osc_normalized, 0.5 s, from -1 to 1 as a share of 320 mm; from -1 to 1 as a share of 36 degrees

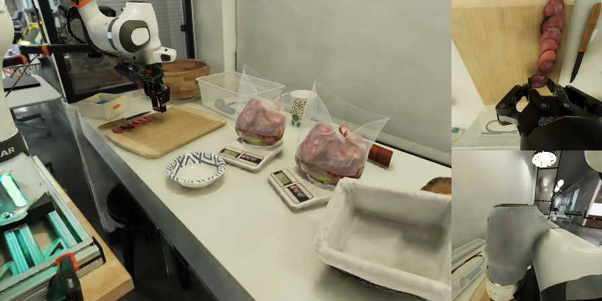R 502 243 68, 9 7 -99, -6 100 6, 47. Camera 1 -667 416, 59 66 -47, 73 -68 -3

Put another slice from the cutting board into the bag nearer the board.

[0.013, -0.084, 0.058, 0.000, -0.001, -0.002, 0.85]
